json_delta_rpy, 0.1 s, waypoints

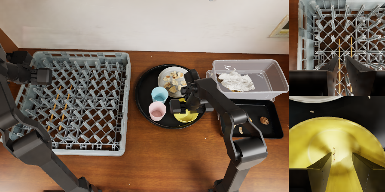R 358 -160 20, -1 5 -100, 5 -100 -5, 36. L 434 477 200, 38 0 -92, -3 -100 -1, 13. Camera 56 40 805, 44 0 -90, 0 -100 -1

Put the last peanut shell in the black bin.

{"right": {"position": {"x": -1.1, "y": -8.2, "z": -1.2}, "rotation": {"roll": -0.1, "pitch": 0.4, "yaw": 0.3}, "grip": 0.42}, "left": {"position": {"x": 0.1, "y": -0.6, "z": -0.3}, "rotation": {"roll": 0.3, "pitch": -0.4, "yaw": 0.0}}}
